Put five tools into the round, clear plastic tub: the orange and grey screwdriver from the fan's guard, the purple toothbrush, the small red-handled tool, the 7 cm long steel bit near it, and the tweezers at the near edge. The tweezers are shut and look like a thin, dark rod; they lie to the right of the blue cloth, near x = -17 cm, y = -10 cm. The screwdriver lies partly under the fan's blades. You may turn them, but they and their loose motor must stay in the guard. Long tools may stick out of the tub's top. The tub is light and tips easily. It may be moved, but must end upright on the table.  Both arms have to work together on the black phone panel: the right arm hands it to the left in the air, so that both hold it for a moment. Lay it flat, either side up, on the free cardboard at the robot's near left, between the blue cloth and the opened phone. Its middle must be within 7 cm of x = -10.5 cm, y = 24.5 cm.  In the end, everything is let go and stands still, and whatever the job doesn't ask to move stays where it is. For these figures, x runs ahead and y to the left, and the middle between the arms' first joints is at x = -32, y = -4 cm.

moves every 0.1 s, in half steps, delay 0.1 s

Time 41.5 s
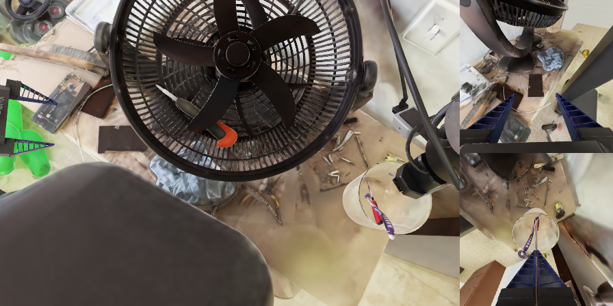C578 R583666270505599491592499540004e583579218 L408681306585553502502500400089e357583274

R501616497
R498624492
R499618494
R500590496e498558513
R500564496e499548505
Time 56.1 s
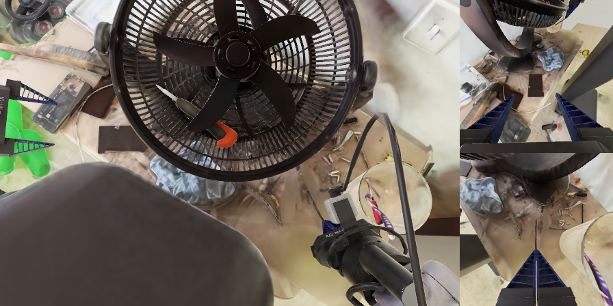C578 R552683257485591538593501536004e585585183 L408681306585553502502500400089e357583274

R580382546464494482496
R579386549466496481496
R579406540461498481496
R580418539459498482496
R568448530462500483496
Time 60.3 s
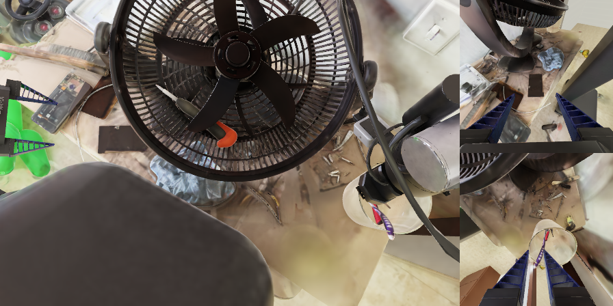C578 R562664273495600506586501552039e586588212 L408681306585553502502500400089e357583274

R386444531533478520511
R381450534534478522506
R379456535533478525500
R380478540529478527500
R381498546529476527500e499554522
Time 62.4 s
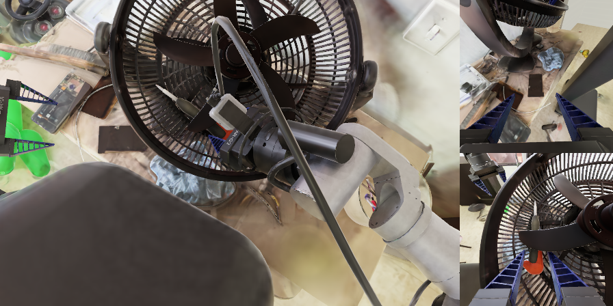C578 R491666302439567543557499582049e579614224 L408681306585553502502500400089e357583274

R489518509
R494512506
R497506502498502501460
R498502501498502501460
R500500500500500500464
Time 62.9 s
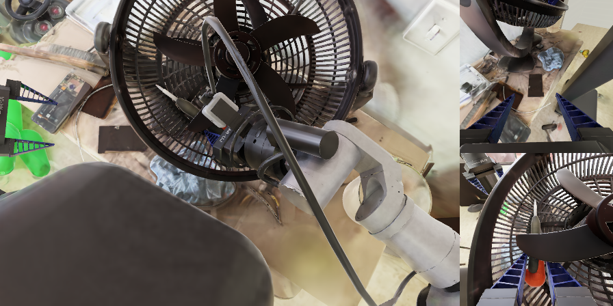C578 R490669303439567543558499582029e577617226 L408681306585553502502500400089e357583274

R500500500500500500472
R500500500500500500472
R500500500500500500472
R508492498498502497490
R518486494496502493490
R549484497493504488490
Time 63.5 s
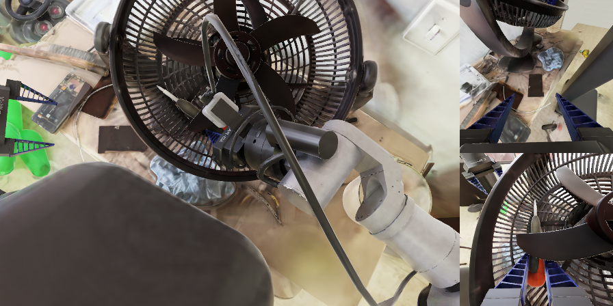C578 R491668302441569543558500581029e578615226 L408681306585553502502500400089e357583274

R573488499490506487490
R592482500489508481490
R597476497485510479490
R595454489483510475490
R595442477478510471490
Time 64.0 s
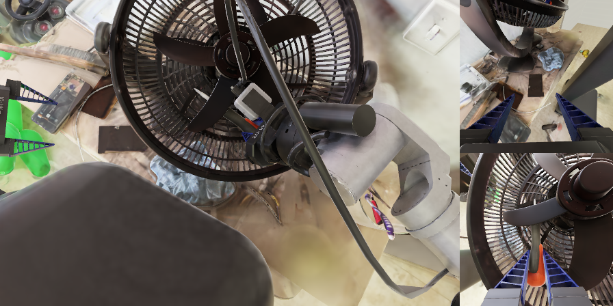C578 R513664299457583535564501577029e582603223 L408681306585553502502500400089e357583274

R591430461480508474490
R591426449484510477490e513446474
R593430441486510480490e515454459
R588432440485510486490
R596438442485512486490
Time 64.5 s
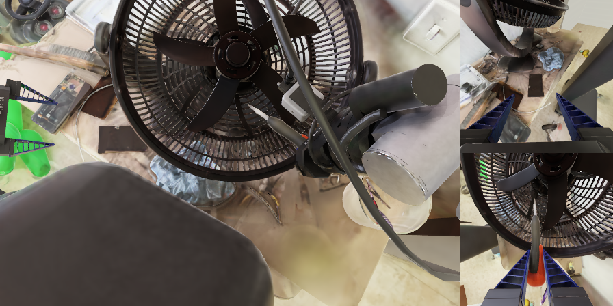C578 R536648285476595522570501571029e585589218 L408681306585553502502500400089e357583274

R600440444486514485490
R604444444483516482490
R605448446482516481490
R608474451476520479490
R611498456468522477490
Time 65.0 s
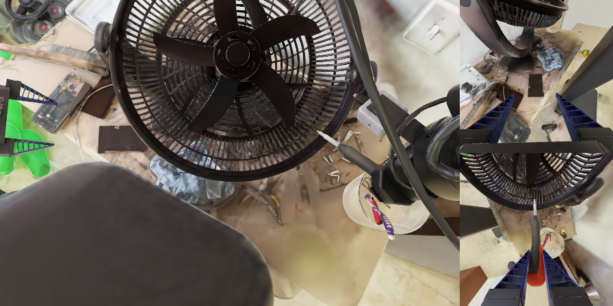C578 R563636270495600507580500560029e585579212 L408681306585553502502500400089e357583274

R602524469463520475490
R592538479461520476490e483478551
R581542481465518479490
R574536485469518479490
R549524488478512485490
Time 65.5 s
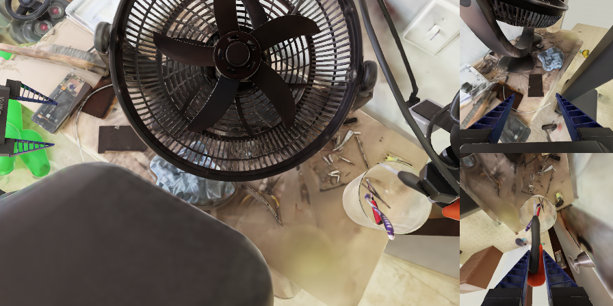C578 R586645264513596474589500546029e582577220 L408681306585553502502500400089e357583274

R533514493485508490490
R517504497494504497490
R506500499
hold
hold
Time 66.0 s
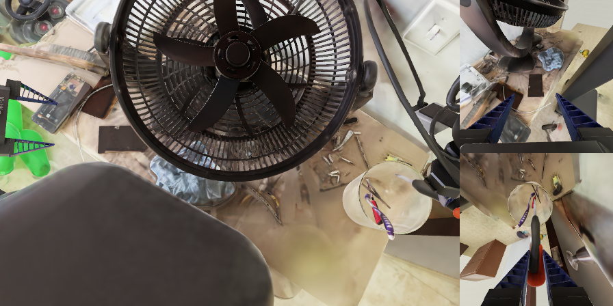C578 R590647263516593468590500543029e580578226 L408681306585553502502500400089e357583274

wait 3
R500528500
R500558500
R501602497
R499626498
R497634495e498546520
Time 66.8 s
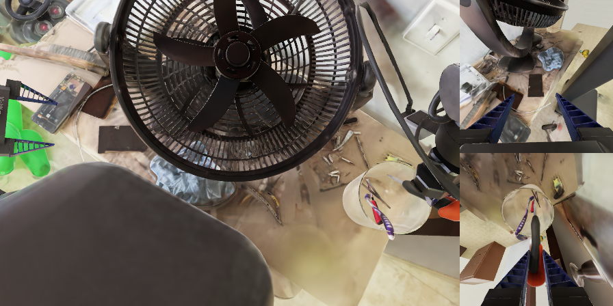C578 R591665264516594469590499543029e581583227 L408681306585553502502500400089e357583274

R497630495e492548523
R501598495
R501572495
R502544499
R498528497
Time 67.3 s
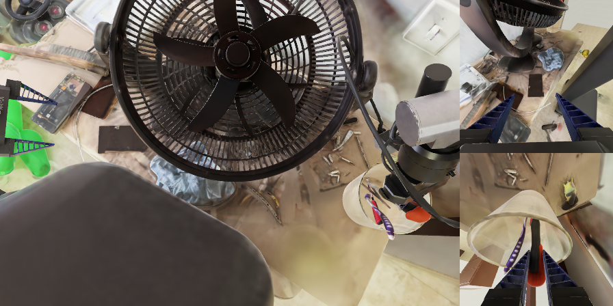C578 R590687263516593468590500543029e580593231 L408681306585553502502500400089e357583274

R500512500500500500514
R500504500500500500514
R500502500500500500512
hold
hold
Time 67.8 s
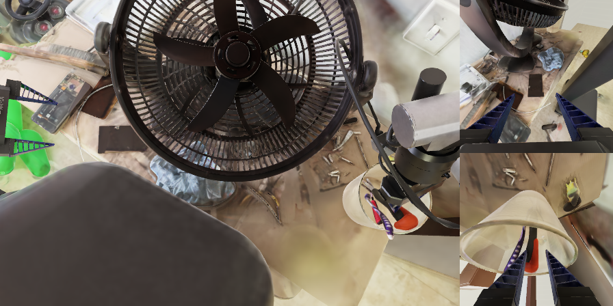C578 R590688263515593468590500543041e579594231 L408681306585553502502500400089e357583274

hold
R498488504
R497474506
R494446513
R495426515
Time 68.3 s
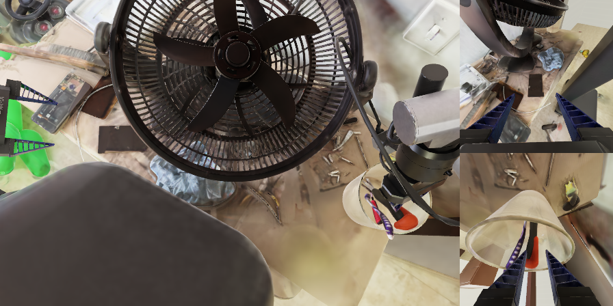C578 R590683264515593467590500543041e579591231 L408681306585553502502500400089e357583274

R495408512
R497398506
R500408504
R500422504
R498448501e494458497
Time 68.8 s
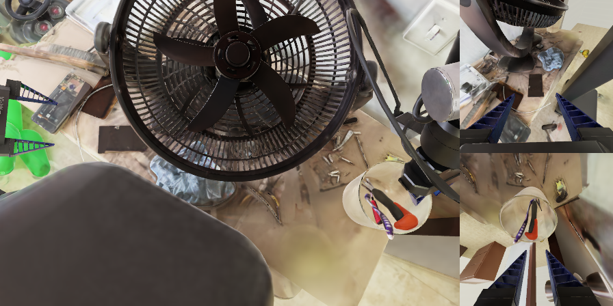C578 R589661265515593467590500543041e579582230 L408681306585553502502500400089e357583274

R499464503e492462498
R504482500
R502494499
hold
hold
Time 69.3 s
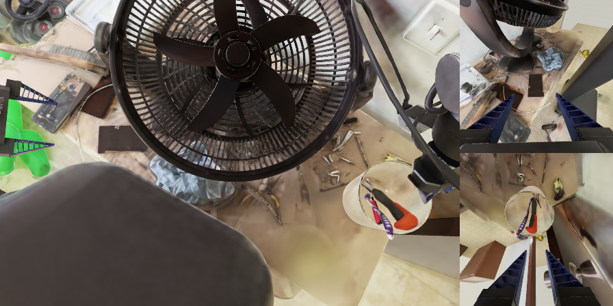C578 R589657266516593468590500543041e579577229 L408681306585553502502500400089e357583274

hold
hold
hold
hold
hold
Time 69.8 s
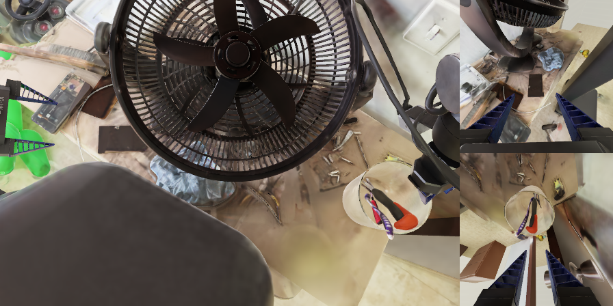C578 R589657265515593468590500543042e579577229 L408681306585553502502500400089e357583274

hold
hold
hold
hold
hold
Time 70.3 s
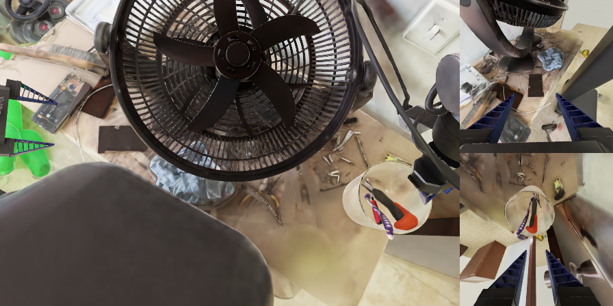C578 R589657265515593468590500543042e579577229 L408681306585553502502500400089e357583274

done
